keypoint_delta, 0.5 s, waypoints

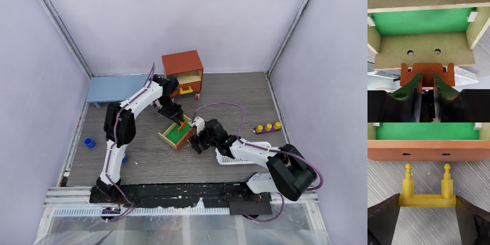R 59 873 407, -58 66 48, 63 -1 78, 67. L -28 821 483, 28 94 -18, 65 -4 76, 16. Camera 929, -1 86 51, 100 1 0

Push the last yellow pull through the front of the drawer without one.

R500500500526500532475500468 L509525494495497475515494498
